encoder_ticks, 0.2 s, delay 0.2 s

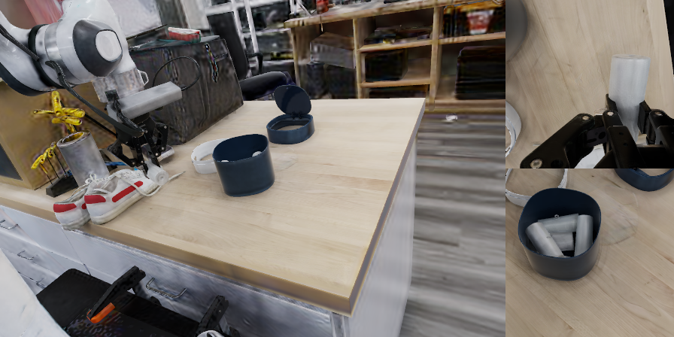R joints 4 2 19 -149 -2 149 -49, 399 170 112, -2 -3 -100, -95 30 1, 23. Camera -29 -405 423, 72 52 -47, 48 -85 -20
2097,2068,2263,355,2025,3743,1493,23

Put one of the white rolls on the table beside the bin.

2125,2156,2258,333,1957,3863,1586,0
